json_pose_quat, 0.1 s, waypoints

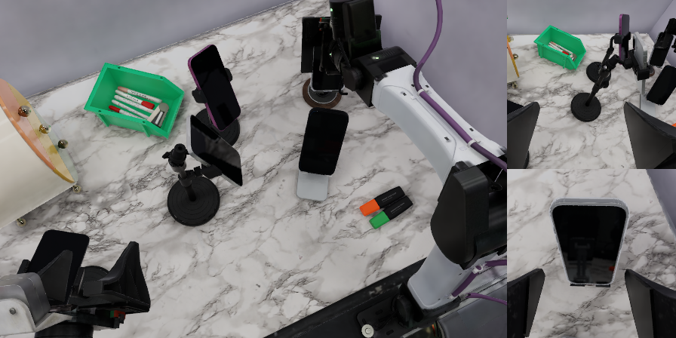R 503 -371 163, 71 -30 -64, -38 -93 1, 90. L 264 129 340, 92 -37 -13, -32 -91 26, 90. Camera 121 -16 853, 30 -15 -94, -41 -91 1
{"right": {"position": [0.503, -0.371, 0.163], "rotation": [0.087, 0.889, -0.170, 0.416], "gripper": 0.090}, "left": {"position": [0.264, 0.129, 0.340], "rotation": [0.207, 0.751, -0.043, 0.625], "gripper": 0.090}}

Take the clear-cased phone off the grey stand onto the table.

{"right": {"position": [0.516, -0.381, 0.157], "rotation": [0.086, 0.890, -0.169, 0.414]}}
